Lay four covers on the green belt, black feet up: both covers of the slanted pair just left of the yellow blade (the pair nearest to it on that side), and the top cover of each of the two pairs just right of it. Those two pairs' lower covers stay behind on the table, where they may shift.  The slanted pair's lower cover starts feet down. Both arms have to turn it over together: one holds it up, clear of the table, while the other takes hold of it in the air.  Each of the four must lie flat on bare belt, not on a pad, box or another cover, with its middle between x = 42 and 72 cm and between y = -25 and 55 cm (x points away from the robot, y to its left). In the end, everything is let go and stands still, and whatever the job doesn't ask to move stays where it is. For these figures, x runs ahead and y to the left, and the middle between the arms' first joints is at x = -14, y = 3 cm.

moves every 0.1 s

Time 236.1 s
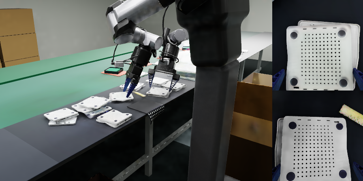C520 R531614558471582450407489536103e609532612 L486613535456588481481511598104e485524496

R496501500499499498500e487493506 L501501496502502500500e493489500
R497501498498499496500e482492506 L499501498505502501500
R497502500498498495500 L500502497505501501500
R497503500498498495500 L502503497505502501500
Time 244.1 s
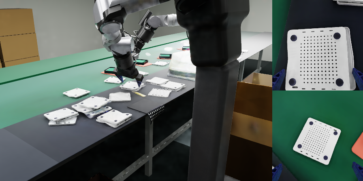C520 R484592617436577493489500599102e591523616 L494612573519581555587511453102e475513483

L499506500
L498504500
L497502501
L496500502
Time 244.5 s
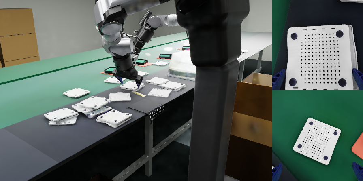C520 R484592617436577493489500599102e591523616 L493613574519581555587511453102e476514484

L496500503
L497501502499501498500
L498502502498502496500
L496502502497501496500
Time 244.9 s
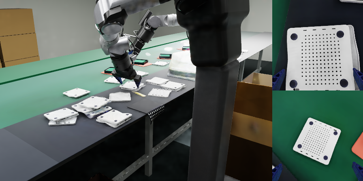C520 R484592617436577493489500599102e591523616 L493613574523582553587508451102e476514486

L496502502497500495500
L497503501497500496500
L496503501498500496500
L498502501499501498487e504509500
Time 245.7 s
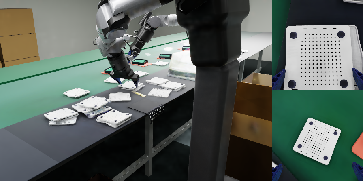C520 R484592617436577493489500599102e591523616 L491614575529582549586500450101e479518487

hold
hold
hold
R500500492 L498489497
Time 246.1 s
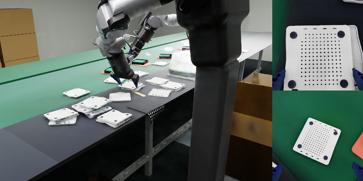C520 R484592617436577493489500599102e591524616 L491614575529582549586500450101e478517486

R501501483 L496478494
R502502471 L484468488500492500490
R503504464499498500500 L476464482500486500490
R502504453499497500500 L462475475501481500490
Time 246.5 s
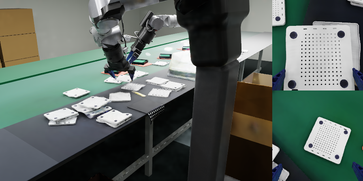C520 R485593607436577494490499599102e592526614 L482602569521582553593499464101e473508477

R502504447 L453486472501477500490e496487463
R503503442499496501500 L447497467499473500490e500493465
R503504442499496501500 L447500469500471500490
R503504442499497500500 L446501469501470500490
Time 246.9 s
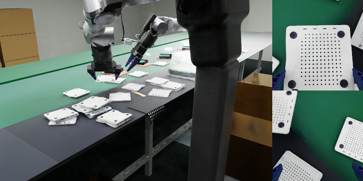C520 R487594587436577493487499599102e591532609 L459600556497582557600500506101e472504465

R503503442499497500500 L447502469500470500490
R504503442499497500500 L447502469500469500490
R504504442499497500500e492521473 L446501469500469500490
R504503443499497500500e492521471 L444501467500469500490
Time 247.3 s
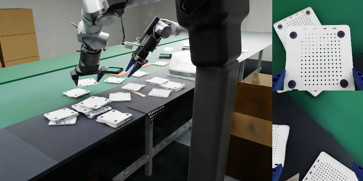C520 R488596568436577491485498599102e588538602 L439601545475582551589499545101e474504459

R504504443498497500500 L443501468500470500490e504512495
R503506446 L444505469500472500490e504516502
R504509450 L447508471500474500490
R504513457 L455518478499479500490
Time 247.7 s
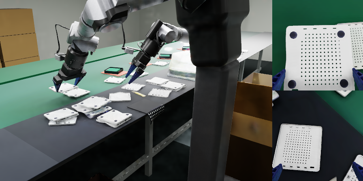C520 R489599546436576489483500599102e585545590 L414604531455582535561500579101e475511461

R503517463499498500500 L463526486500483500490
R502518473 L477528494501489500490
R502518480e494502491 L485525497500493500490
R501515486e494499496 L493519500499497500490
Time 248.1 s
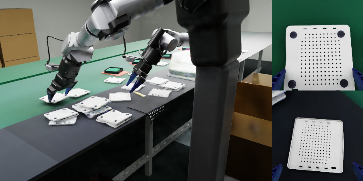C520 R490607538437577488482500598102e584547585 L405615530451582528549499587100e477518471

R499511490 L496512501
R499505493 L497505500
R499500494
R499498494
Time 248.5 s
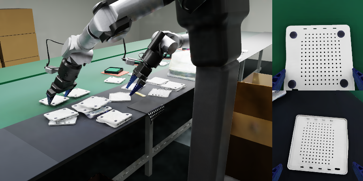C520 R490609537437577488482500598102e583547584 L404617529451582528549500587100e478520473

R499498495
R499498495
R499498495
R499499496
R500500498
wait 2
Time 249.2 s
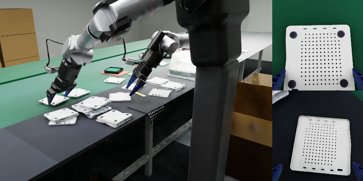C520 R490609536437576488481500598102e583547584 L404617530451582528549500587101e478520474

R498501499504503500500 L500500500500500500514
R496502499507507501500
R497504497506508501500
R498505499506507500500 L500499500
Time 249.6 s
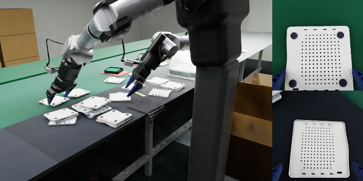C520 R488609536435576500491492599102e581549577 L404617530451582528549500587102e478520473

R500508500503504499500e489496496 L503488499
R501511500e491495504 L506479497
R500510504 L511467497502504503500
R501511506 L516459500504508505500
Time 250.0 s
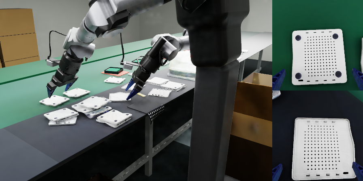C520 R488613534435576502493491599102e578548576 L407606529449580531552500586102e476513463

R501509506 L523453506506514507500
R501508505502500500500 L527450513508518510500
R501505506e494495507 L528456517508516509500e509484464
R501503506e493494509 L527462519507514507500e508490474
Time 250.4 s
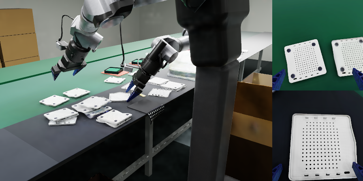C520 R488615535435576503493490599102e577547576 L416586534448569550569499572102e477504447

R499500509 L521468517505510505500
R500502509500499500500 L516473513503506504500
R500503508497499499500 L513481510502503502500
R500503508495499499500 L509487507
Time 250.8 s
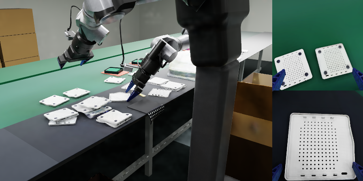C520 R488615536436577499491494599102e577546580 L423577539450565558575500566102e478501443

R499503508495499500500 L504493503
R499503508496499500500e498493515 L501496501
R499503507497500499500e496492513
R500503508499499499500
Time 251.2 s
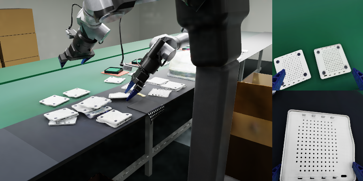C520 R487616536436576493489500599102e577544584 L424576540450564558575500566102e478501443

R501503507500500499487
R502503507501500499487
R502503506501500500492
R502504507
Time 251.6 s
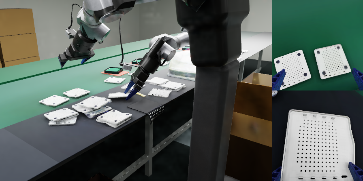C520 R487615536435576492488501599091e576544585 L424575540450564558575500566102e478501443

R502504507
R502504506
R502503506
R502503505
R502503505
R502503505
R502503505500501499513
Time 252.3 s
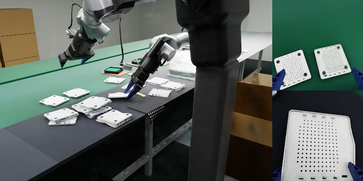C520 R487615537435576492488501599093e577544585 L424575540450564558575500566102e478500443

R502503505500501499513
R502499505501501499508
R501495503
R499489500
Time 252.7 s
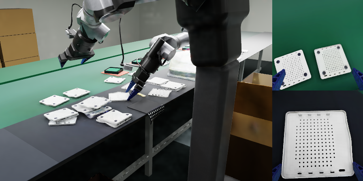C520 R488615538437577493489500599102e577543586 L424575539450564558575500566102e478500443

R497485499
R497484500e494492508
R497485500e494492508
R498490499
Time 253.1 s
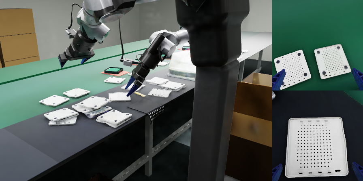C520 R488611538437577493489500599102e575541588 L424575539450564558575500566102e478500443

R498496498
R498498499
R498497499
R498497499
R498498499
R499498499
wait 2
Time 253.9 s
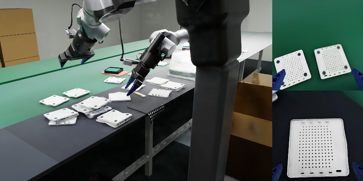C520 R488610538436577493489500599102e575541588 L424575539450564558575500566102e478500443

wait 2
R500500499503500500500
R500501498506500501500
R500501492506499501500
R500501491505499500500
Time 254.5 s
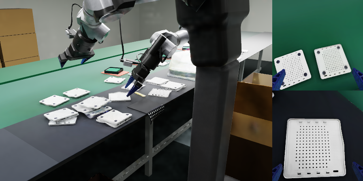C520 R487610539435576499489493599102e574542586 L424575539450564558575500566102e478500443

R500504494
R500508495
R501510496
R501510494
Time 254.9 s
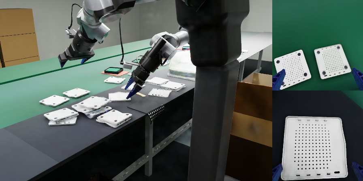C520 R487613539435576501489490599102e573542584 L424575539450564558575500566102e478500443

R501507495e495498498
R501505496500499500500e495497499
R500502499
R500501501
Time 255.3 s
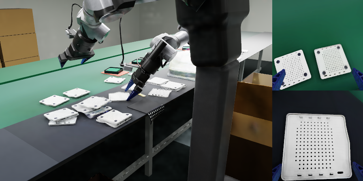C520 R487615538435576500489490599102e572541584 L424575539450564558575500566102e478500443

R499500502
R499501504
R499502503497499500500
R499503503495498499500
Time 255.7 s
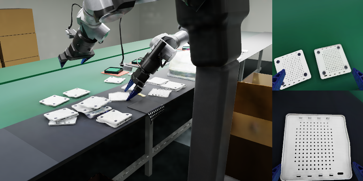C520 R487615539435576497487493599102e573541585 L424575539450564558575500566102e478500443

R499503504495499499500e500494512
R499503503495499499500
R500503502496498499500
R500502503
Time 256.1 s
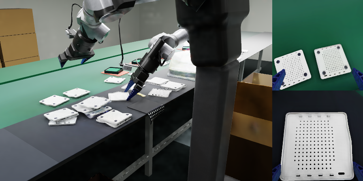C520 R487616539436577491485500599102e573539589 L424575539450564558575500566102e478500443

R499501502499500500487
R499500501500500500487
R500500501500500500490
R500500501500500500490
R500501501500500500491
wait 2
R504489501 L506499503502500497500
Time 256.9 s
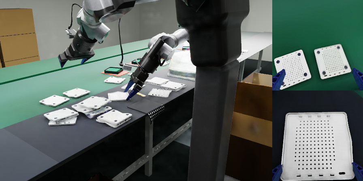C520 R487616540436577491485500599100e574539591 L424575540450565558575499566102e478500443

R507478503498501500490 L512498505505500494500
R505471504487504503490 L518497507508499490500
R502469507478508506490 L520497507510499488500
R500471512474511506490 L522496508512499485500
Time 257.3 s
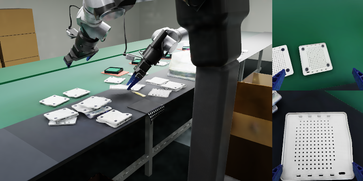C520 R488605543431570480493521598100e582537599 L432574543460564565572478566102e479498441

R497472511471512506490 L523496508514499483500
R494475515471512507490 L522497509515499482500
R494478516471512507490 L521498508514499482500
R493480516470512506490 L519497508514499482500
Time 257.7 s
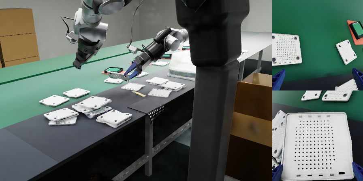C520 R486595548421553467503556583100e595538605 L441573546474558577562449560102e479494440

R492483518471512506490 L515498509513498485500
R495492512484507503490e512504498 L510499505509499488500
R496493512484508503490 L513500505509500488500
R492484513474511505490 L518498511513500484500
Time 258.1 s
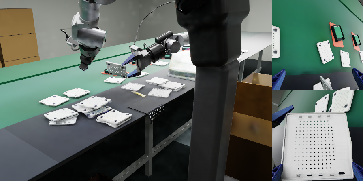C520 R483588553413535464507580559100e601539605 L447571549483549586548428550102e476488446

R491484517470512506490 L521501513515500481500
R491485519472512506490 L519500514515499482500
R491485518474510505490 L519501515513499483500
R491484515475509505490 L519502515513499483500
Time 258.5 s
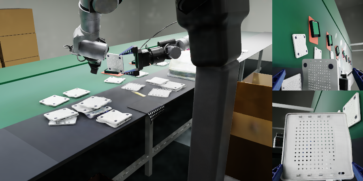C520 R479580563405510471506599514100e601539605 L457570556495530595522407530102e474497451

R491485510480508505490e497508490 L518501517512499485500
R492486509483507504490 L517503517510499487500
R493489508486505503490 L515501518506499493500
R494490506490503503490 L514503517
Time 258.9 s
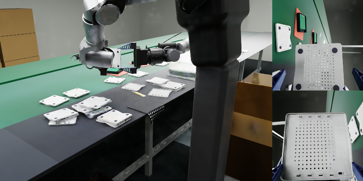C520 R476575568402499479501600493100e600541603 L463571563497520598507402520102e474504455

R496495501495502501490 L512500515
R498497497 L511500512
R499498495 L505500506
R499499495 L502500502
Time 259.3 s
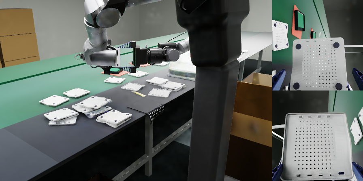C520 R476574569402498481500599490100e600541602 L467571567497519598507402520102e475506457

R499499495
R499499495
R500500498
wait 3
L505500507
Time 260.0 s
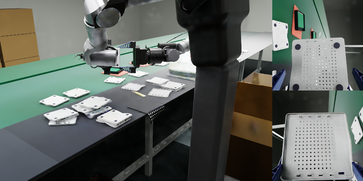C520 R475573568402498481500599489100e600542602 L467571567497519598507402520102e475506457

L510499513500499501500
L511499513500500501500
L509500509499501501500
L504503504
